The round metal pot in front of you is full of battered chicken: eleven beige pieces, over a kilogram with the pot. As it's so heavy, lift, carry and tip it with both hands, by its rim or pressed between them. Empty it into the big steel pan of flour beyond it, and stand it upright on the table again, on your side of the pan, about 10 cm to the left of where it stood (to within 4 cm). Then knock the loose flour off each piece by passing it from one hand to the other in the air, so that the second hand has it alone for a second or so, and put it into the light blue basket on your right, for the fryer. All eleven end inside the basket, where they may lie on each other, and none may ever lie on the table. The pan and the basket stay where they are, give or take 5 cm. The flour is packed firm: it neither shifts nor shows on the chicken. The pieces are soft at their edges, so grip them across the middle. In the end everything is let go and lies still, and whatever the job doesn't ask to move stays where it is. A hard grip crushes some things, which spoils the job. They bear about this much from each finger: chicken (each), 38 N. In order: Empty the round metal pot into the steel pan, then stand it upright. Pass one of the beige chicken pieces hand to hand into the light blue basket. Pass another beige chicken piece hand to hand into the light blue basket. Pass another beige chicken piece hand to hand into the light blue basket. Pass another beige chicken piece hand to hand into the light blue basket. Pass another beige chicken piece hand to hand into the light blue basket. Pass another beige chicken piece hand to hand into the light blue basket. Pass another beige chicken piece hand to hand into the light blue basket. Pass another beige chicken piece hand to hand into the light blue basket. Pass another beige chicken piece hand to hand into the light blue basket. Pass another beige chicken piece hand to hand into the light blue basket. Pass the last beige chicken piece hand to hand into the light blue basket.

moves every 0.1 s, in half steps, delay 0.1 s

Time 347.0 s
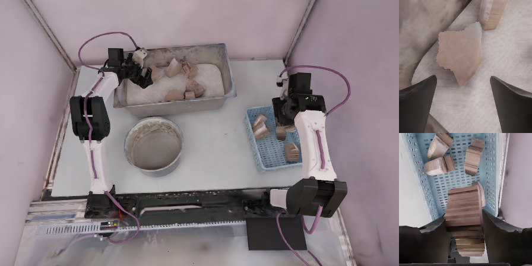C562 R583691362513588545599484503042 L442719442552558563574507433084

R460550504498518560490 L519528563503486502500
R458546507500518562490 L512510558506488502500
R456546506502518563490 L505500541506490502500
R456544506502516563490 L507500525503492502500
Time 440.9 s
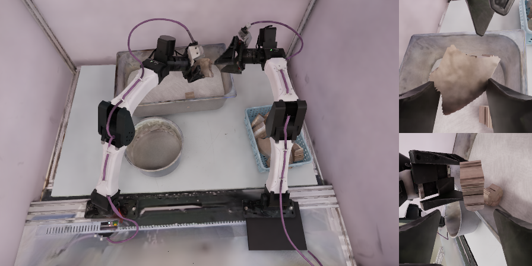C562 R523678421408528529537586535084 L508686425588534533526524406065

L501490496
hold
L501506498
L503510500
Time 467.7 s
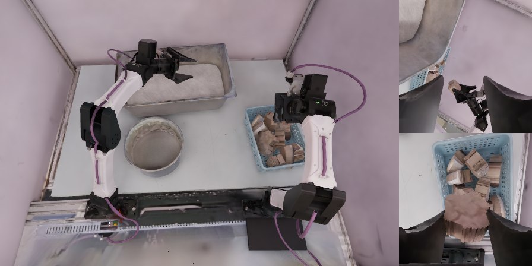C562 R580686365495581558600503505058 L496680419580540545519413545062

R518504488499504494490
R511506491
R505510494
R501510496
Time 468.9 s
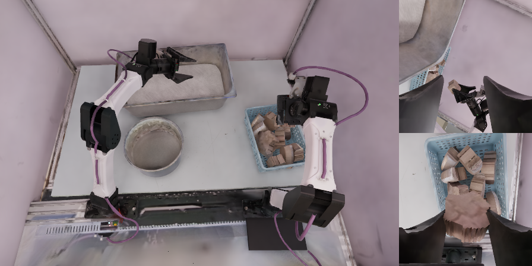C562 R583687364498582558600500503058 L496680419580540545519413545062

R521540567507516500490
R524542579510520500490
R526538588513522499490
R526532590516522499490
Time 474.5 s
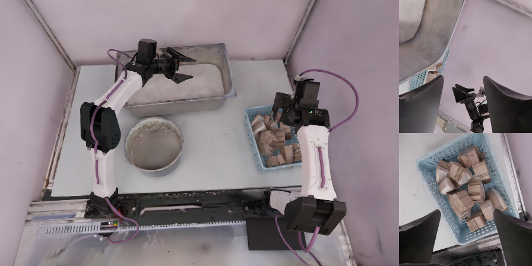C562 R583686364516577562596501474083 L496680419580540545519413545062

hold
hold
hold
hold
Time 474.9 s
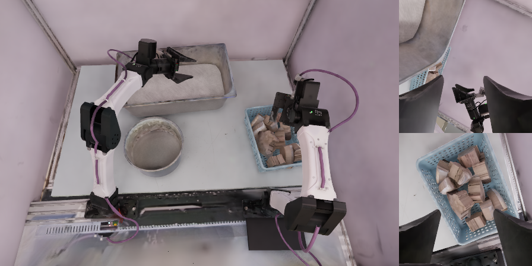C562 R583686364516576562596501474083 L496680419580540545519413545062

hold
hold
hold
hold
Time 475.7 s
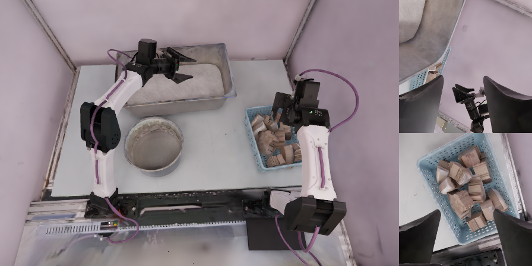C562 R583686364516577562597501474083 L496680419580540545519413545062

done
